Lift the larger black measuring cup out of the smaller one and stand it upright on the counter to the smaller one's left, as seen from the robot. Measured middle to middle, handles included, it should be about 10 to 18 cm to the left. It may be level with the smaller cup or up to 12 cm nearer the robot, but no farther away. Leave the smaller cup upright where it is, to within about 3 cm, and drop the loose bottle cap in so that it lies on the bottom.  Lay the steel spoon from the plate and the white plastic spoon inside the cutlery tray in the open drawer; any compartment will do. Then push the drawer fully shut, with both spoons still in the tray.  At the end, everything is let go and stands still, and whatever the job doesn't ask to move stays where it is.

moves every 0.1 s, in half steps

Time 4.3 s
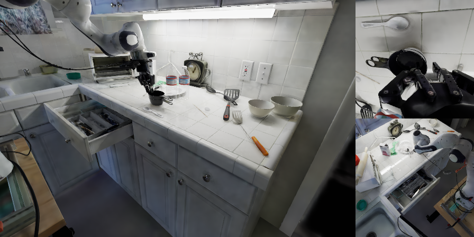C527 R462582490523597494430521568031e379474406

R511518509
R511514509
R509510508
R508504510
R506502509
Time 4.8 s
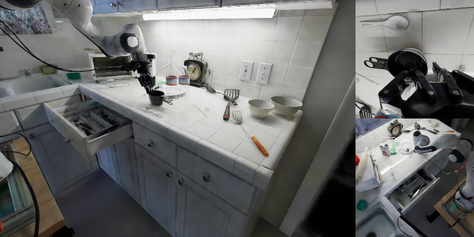C527 R463584490523597494430521568031e380475406

R506502509
R506502509
R506504506
R503504502
hold
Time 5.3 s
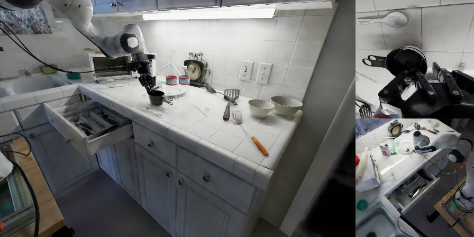C527 R464584491524597496430520568031e380475407

hold
hold
hold
hold
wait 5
R496500499502502501468
